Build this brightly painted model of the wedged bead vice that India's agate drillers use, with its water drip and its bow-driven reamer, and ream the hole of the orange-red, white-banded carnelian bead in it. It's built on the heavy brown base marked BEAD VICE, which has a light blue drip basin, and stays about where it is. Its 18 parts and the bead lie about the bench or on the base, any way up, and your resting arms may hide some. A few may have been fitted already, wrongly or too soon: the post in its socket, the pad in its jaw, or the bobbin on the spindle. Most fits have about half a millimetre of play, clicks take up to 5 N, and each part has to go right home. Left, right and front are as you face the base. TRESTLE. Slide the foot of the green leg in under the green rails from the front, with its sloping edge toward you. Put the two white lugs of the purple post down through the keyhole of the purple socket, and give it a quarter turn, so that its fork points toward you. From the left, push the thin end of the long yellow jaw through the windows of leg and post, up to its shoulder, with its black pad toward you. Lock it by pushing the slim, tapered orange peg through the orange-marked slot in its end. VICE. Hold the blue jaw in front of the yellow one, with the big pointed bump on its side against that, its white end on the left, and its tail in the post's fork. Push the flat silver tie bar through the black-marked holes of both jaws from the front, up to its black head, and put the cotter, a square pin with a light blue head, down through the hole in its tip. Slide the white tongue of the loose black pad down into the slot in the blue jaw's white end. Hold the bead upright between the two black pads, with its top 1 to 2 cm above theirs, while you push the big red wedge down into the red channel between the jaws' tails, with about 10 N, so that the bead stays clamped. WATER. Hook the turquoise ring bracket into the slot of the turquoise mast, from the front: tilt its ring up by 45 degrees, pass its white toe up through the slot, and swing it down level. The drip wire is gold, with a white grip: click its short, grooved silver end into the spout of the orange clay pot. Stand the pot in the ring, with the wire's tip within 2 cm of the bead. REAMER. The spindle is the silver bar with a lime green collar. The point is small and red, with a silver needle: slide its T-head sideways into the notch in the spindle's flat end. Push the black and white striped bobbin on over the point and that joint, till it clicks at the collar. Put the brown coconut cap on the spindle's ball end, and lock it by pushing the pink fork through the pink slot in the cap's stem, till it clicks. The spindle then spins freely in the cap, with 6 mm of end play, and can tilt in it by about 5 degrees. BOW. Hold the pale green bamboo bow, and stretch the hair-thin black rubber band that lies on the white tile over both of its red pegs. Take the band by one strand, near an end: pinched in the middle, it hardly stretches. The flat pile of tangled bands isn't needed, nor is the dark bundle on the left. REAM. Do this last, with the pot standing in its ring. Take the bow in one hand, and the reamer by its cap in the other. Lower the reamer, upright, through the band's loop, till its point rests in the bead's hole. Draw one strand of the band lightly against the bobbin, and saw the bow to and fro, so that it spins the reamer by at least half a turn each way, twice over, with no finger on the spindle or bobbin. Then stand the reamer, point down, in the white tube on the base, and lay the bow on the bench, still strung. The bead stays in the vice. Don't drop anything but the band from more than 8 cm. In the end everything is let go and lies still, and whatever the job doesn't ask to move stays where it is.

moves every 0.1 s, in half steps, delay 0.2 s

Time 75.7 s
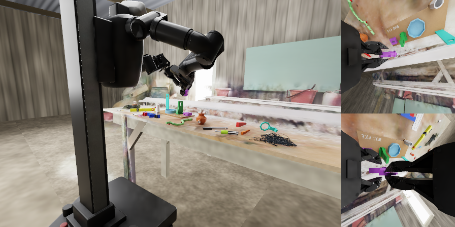C510 R528518578504549587566433535048e539468438 L523507573566573516565433535008e408482585

R501506508
R501506508
R501506508
R501506506
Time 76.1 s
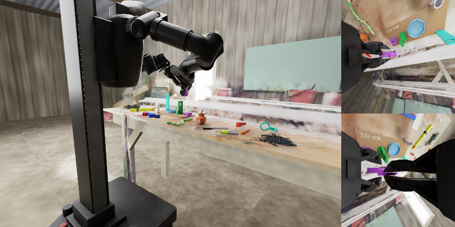C510 R528519579504549587566433535048e539469440 L523507573566573516565433535008e408482585

R501506506
R501506508
R500506508
R501506508
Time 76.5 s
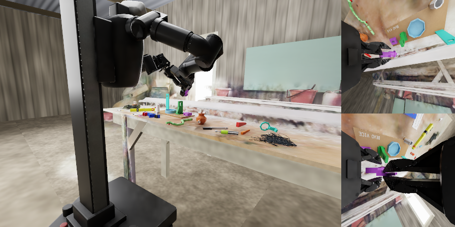C510 R528520581504549587566433535048e539470441 L523507573566573516565433535008e408482585

R501506506
R501504506
R498504502
R500502500
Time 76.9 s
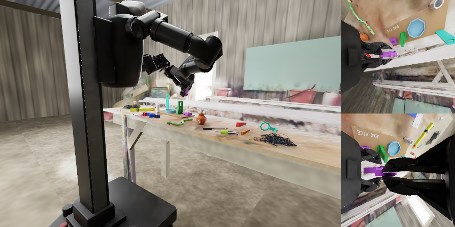C510 R528521582504549587566433535048e539471443 L523507573566573516565433535008e408482585

hold
hold
R502502500500498500464
R502502500500498500464
R504502499500500500472
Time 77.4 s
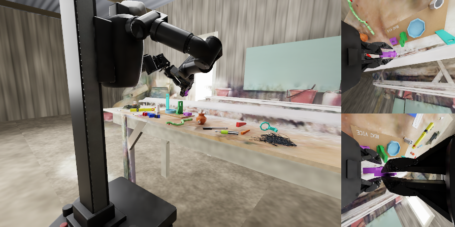C510 R528521583503549587566433535044e539472443 L523507573566573516565433535008e408482585

R500500500500500500487
R500500500500500500487
R500500500500500500487
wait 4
L500500500500500500521
L500500500500500500521
L500500500500500500518
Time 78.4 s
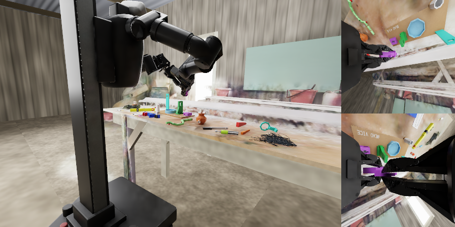C510 R528521582503549587566433535025e539472443 L523507573566573516565433535009e408482585

L500500500500500500507
hold
hold
hold
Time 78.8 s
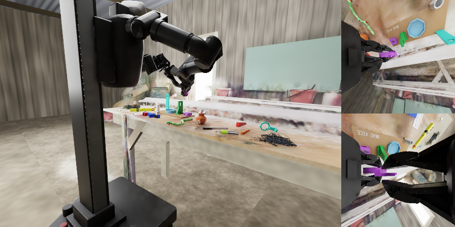C510 R528521582503549587566433535025e539472443 L523507573566573516565433535027e407482586

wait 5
L470466493
L440434485
L461446489
L491482494
hold
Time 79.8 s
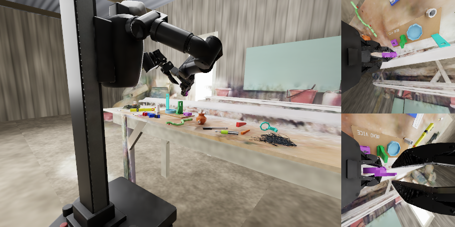C510 R528521582503549587566433535025e539472443 L516499571566573516565433536027e406480588

hold
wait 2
L496500499498502498500e488506500
L489502498495506493500e463522497
L482502499491508485500e431540491
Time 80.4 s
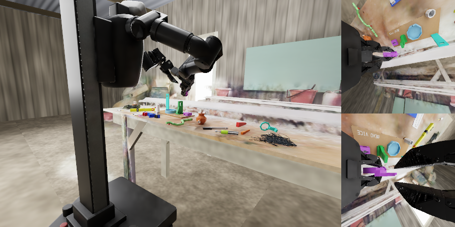C510 R528521582503549587566433535025e539472443 L516498571566573515565433535027e404479589

L469498500488510478500e401548484
L458486496487512472500e379546476
L450472493488512468500e371536471
L446460486490510467500e374524467
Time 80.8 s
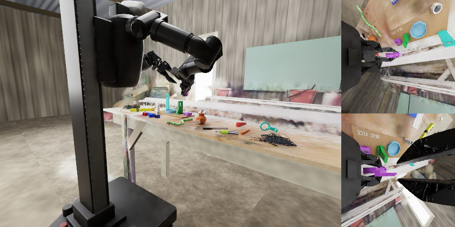C510 R528521582503549587566433535025e539472443 L512498569576565505559427535027e391486586

L445454480494510471500e391510470
L455458476496510476500e412500476
L469474485497504486500e446496486
L487488496e479498494
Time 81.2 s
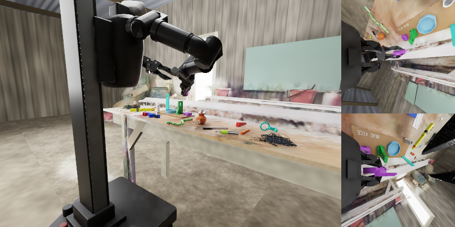C510 R528521582503549587566433535025e539472443 L502489565589546494545418535027e368490581

L498496498
hold
hold
hold
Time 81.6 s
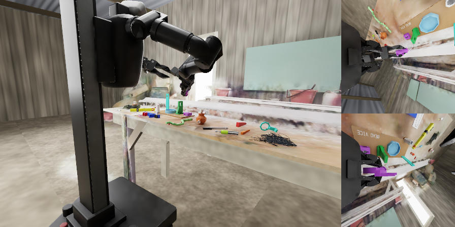C510 R528521582503549587566433535025e539471443 L500487563590542493542416535027e363490579

R505476505e505494503
R513416514500502502490e514478510
R515348517e523460514
R504312509e525450516
R489330494505498495490e522452510
R484386491503496495490e513466506
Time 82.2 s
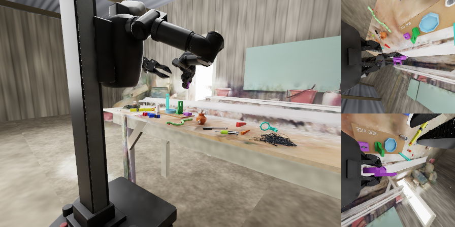C510 R530503584504551586568435535025e542467445 L500487563590542493542416535027e363490579

R491450496e507484503
R500488498
hold
hold
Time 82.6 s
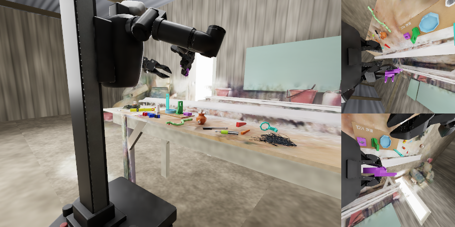C510 R528484583503549587566433535025e544461446 L500487564590542493542416535027e363490579

hold
R498508500498500502490e501502504
R491524508493498505490e501502516
R483546515484496511490e505502536
R471568520474492515490e506500554
R461580521468490516490e507494570
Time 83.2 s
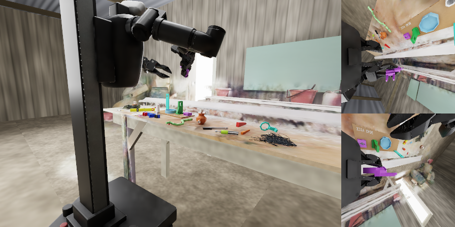C510 R527487583501553585567437538025e545461449 L500487564590542493542416535027e363490579

R453590519462490515490e505486582
R452592513458488514490e503476593
R456588504453488511490e500462598
R470582491450490503490e494448601
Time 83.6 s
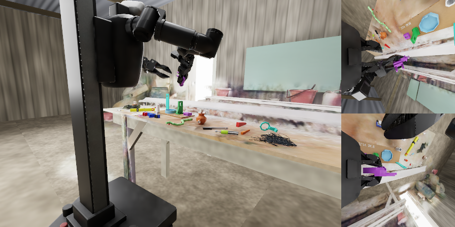C510 R518505586488571569570457557025e546458463 L500487564590542493542416535027e363490579

R486568482449492497490e488436600
R513552473450498493490e483426593
R539530468453504486490e477420584
R557510467456508484490e471418575
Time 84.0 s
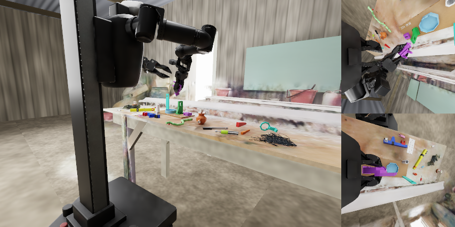C510 R512521583481591537567484572025e544448483 L500487564590542493542416535027e363490579

R566490471464512482490e469420563
R575478476470514481490e468428549
R568470481476514482490e471438538
R554472486485512485490e478454524
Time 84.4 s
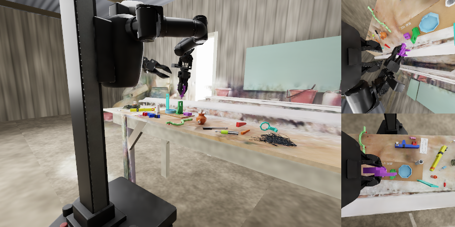C510 R522522576491599509571499570026e539433497 L500487564590542493542416535027e363490579

R533480492492508491490e488472512
R515492495e494488503
R504500497
hold
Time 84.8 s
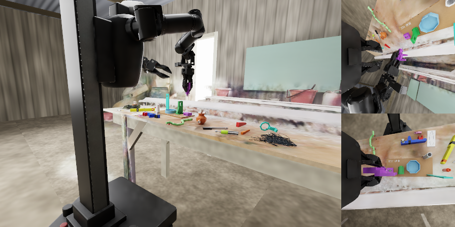C510 R531518574500600500576500565026e535425501 L500487564590542493542416535027e363490579

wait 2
R503538504e499522506
R505616505e497570517
R497682496e492610522
R490664481e490598514
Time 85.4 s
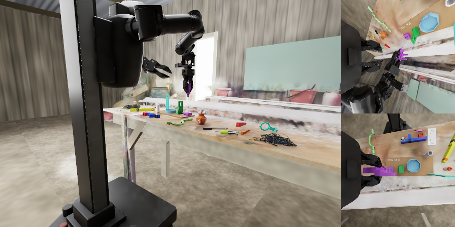C510 R532523575501600501576499565026e535428502 L500487564590542493542416535027e363490579

R491582483e495548505
R498518498
R501500504
hold
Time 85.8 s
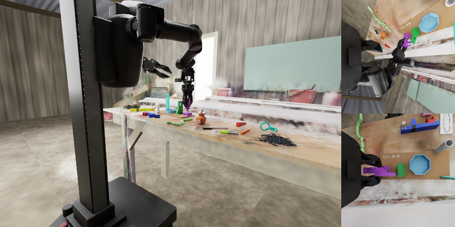C510 R531547573500600499576500565026e533442505 L500487564590542493542416535027e363490579

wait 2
R500502500
R502506498
R502508498
R502510498500498502490
R502510498
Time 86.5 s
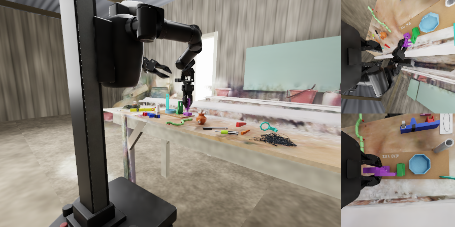C510 R531547573500600500576500565026e533442505 L500487564590542493542416535027e363490579

R503510493
R501510496
R502508498
R502510498
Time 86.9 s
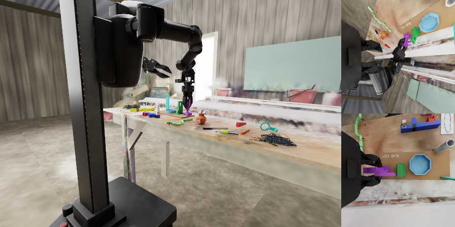C510 R531549573499600500575501566026e533443505 L500487564590542493542416535027e363490579

R502514498
R502516498
R502516498
R502516498
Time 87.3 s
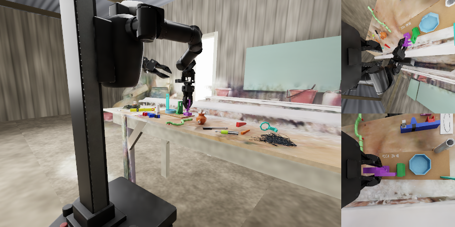C510 R531549573498600500576501565026e533443505 L500487564590542493542416535027e363490579

R500500500
R500500500
hold
hold
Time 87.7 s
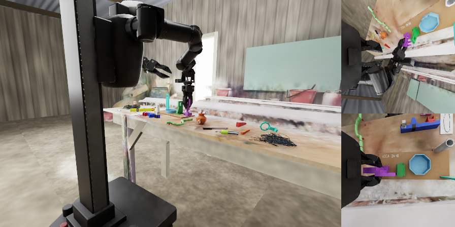C510 R531548574499600500576501566026e533443505 L500487564590542493542416535027e363490579

hold
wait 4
R499500496502500502490
R499502494503502504490
R500500498
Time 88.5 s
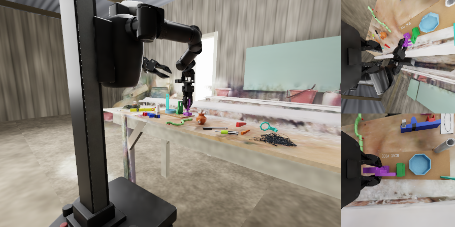C510 R531549574499600500575501566026e533443505 L500487564590542493542416535027e363490579

R499500504
R500500502
hold
R500500498
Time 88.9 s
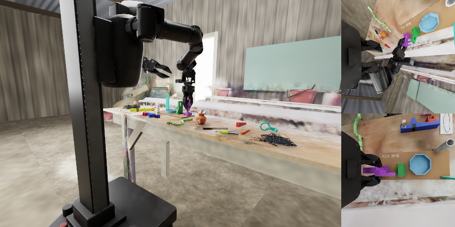C510 R531549573498600501576501565026e534444504 L500487564590542493542416535027e363490579

R499500496
R498502498
R496502501
R496502501
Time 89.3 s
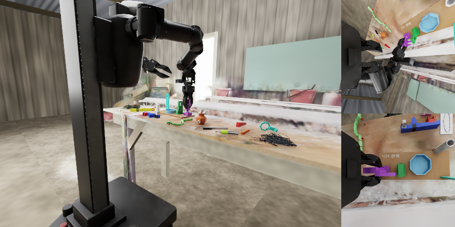C510 R531549573498600501576501565026e534444503 L500487564590542493542416535027e363490579

R496502503
hold
R498502502
R498502500
R498502498
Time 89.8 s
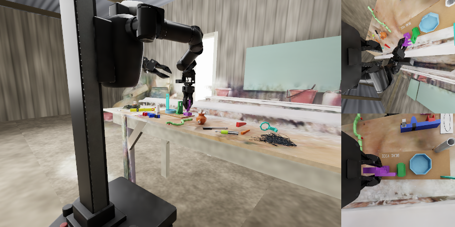C510 R531550573498600501576501565026e534444504 L500487564590542493542416535027e363490579

R498502498
R496502499
R496502499
R498502498
R498502500
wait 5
R496504501
R496508501
R496508501
R496506501
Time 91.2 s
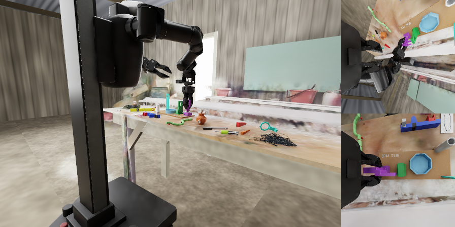C510 R532550573498600501576501565026e534444504 L500487564590542493542416535027e363490579

R496508501
R496506501
R496506501
R496508501
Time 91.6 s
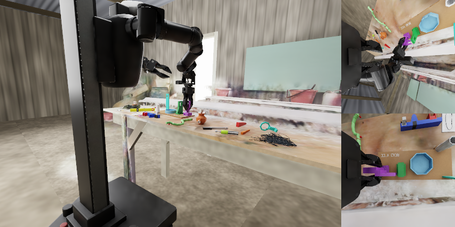C510 R532552573498600501576501565026e534445504 L500487564590542493542416535027e363490579

R496508501
R496506501
R496508501
R496506501
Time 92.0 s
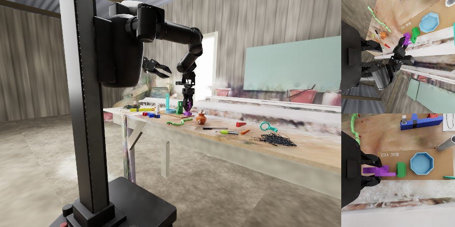C510 R532553573498600501576501565026e534446504 L500487564590542493542416535027e363490579

R496502501
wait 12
R496500501500482500490
R496500501500466502490
R498500498500460502490
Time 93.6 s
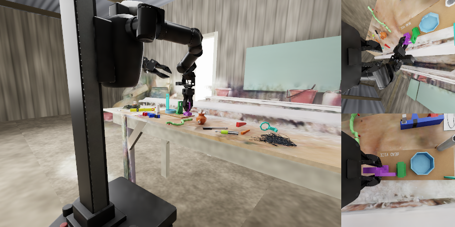C510 R532554573498600501575501566026e534446504 L500487564590542493542416535027e363490579

R498500498500460500490
R498500498500460500490
R498500498500462500490
R498500498502462500490
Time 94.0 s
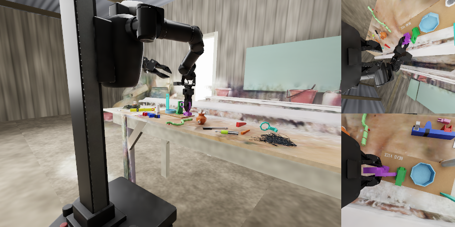C510 R531554573497600500554501584026e535443503 L500487564590542493542416535027e363490579

R498502498502460500490
R498500498500460500490
R498500498500462500490
R498502498500462500490
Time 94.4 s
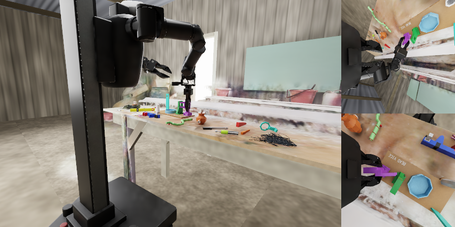C510 R531554573498600500527500596025e536441501 L500487564590542493542416535027e363490579

R498502498500462502490
R498500498500462502490
R498500498500462500490
R498502498500462500490
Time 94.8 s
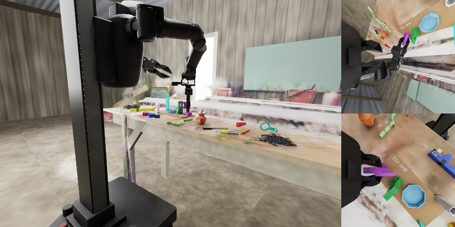C510 R531554573497600500499500600025e536441501 L500487564590542493542416535027e363490579

R498502498500462500490
R498500498500462500490
R498500498500462500490
R498502498498462500490
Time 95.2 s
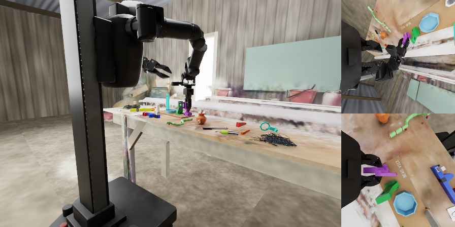C510 R531554573498600499471500596025e535441503 L500487564590542493542416535027e363490579

R500502498498462500490
R500502498500462502490
R500502498500462502490
R500502498500480500490
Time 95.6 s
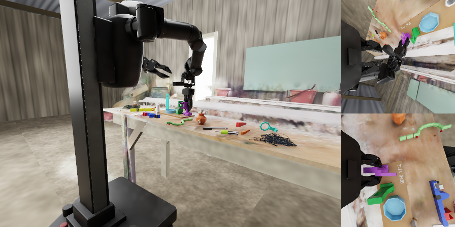C510 R531554573498600498445500583025e533442506 L500487564590542493542416535027e363490579

hold
hold
hold
hold
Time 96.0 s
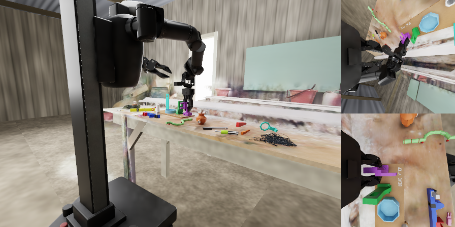C510 R531554573498600498435500576025e531442507 L500487564590542493542416535027e363490579

R500500498500500500517
R498500498500500500517
R502500500500500500514
R509498502502500500506
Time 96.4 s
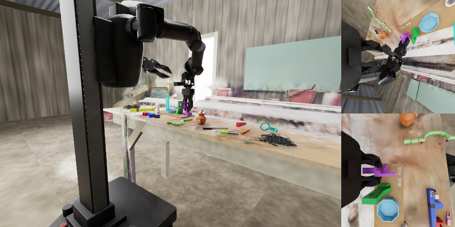C510 R530554572498600498434500575032e531442507 L500487564590542493542416535027e363490579

R507500503
R504500501
R505498503
hold
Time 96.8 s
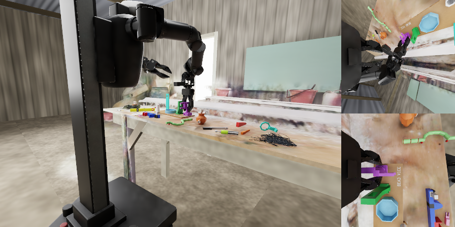C510 R530554572498600498434500575041e531442507 L500487564590542493542416535027e363490579

hold
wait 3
L496506509e492498500
L489522537507494503500e475492499
L473548582514484508500e457482498
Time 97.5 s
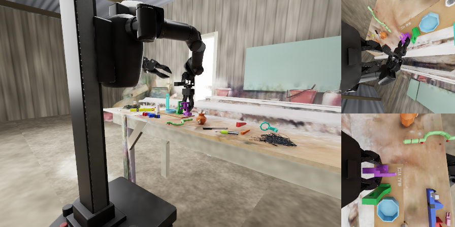C510 R531554572498600498434500575041e531442507 L500487563591542493542416535027e362489579

L454570614521480512500e438472495
L431590641528478517500e421458492
L406602660535480522500e413442494
L381608667542482531500e412424496
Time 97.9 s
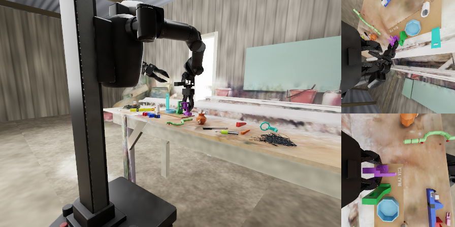C510 R531554573498600498434500575041e531442507 L493497581588546507543414529027e353485579

L360604667547488536500e417406501
L348594655550500541500e428388507
L342582644552512547500e446374514
L351566626550524552500e470366526
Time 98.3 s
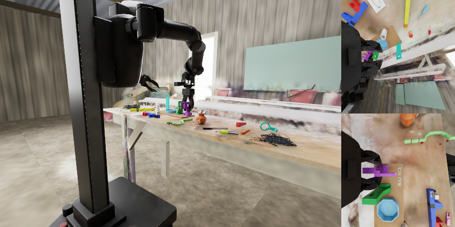C510 R531554573498600498434500575041e531442507 L469517613576557531558419507027e337469578

L369552606547536554500e499364537
L393542583541546555500e529370545
L415538567535552557500e552380551
L450544540529566560500e587394563
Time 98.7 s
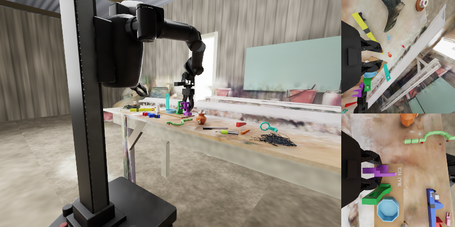C510 R531554573498600498434500575041e531442507 L442529636562568539579447468027e333444584

L482544524520566555500e608416565
L502546502511562549500e614444556
L518550486504560544500e617468549
L532552474501554538500e618488541
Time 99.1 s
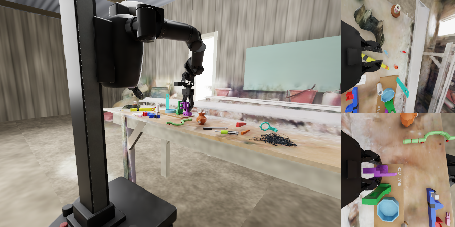C510 R531554573498600498434500575041e531442507 L433538643547583528568486428027e348425594

L538550464498548531500e610502532
L539548458495542525500e596512523
L534540463496532521500e578516516
L529530468496522513500e559514509
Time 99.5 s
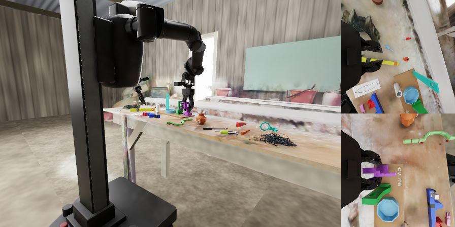C510 R531554573498600498434500575041e531442507 L438549637532594513539500408027e369422602

L518518478499514506500e533510504
L507508493501506504500e514504501
L504502497
hold
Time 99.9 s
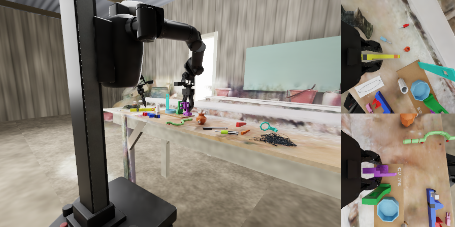C510 R531554573498600498434500575041e531442507 L442554631525597507525500403027e380424604

hold
hold
L504510501500500500512
L507520503500500500512
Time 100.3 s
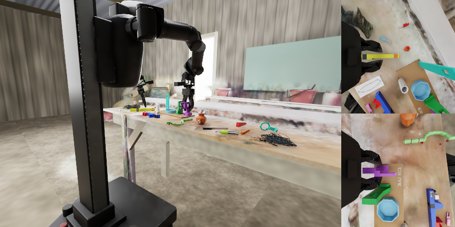C510 R531554573498600498434500575041e531442507 L442554631525597507525501403027e381425604

L509524502500500500509
L508520500
L506516501
L504508499
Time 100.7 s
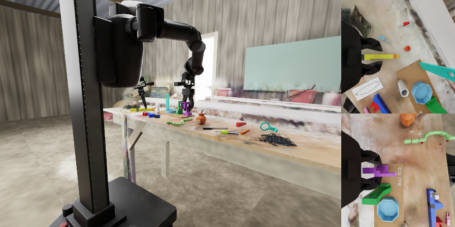C510 R531554573498600498434500575041e531442507 L443558632524597507525501403038e383427604

L504506499
L506508501
L506512501
L506512501
